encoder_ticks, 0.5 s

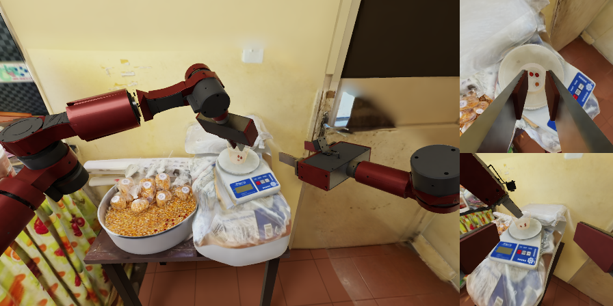R joints 31 67 -35 -121 6 49 121, 574 -178 380, 80 55 -23, 56 -83 0, 91. L joints -13 100 -3 -57 -82 70 -36, 679 -27 337, 45 -31 -84, -57 -83 0, 21. Torso joints 541. Base. Camera 88 -1 697, 84 0 -55, 0 -100 -1
2405,2809,1645,668,2114,2611,3423,91,1898,3185,2012,1399,1116,2849,1643,21,541,0,0,2048

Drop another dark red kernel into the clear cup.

2405,2809,1645,668,2114,2611,3423,92,1864,3078,1968,1218,1107,2926,1561,20,541,0,0,2048
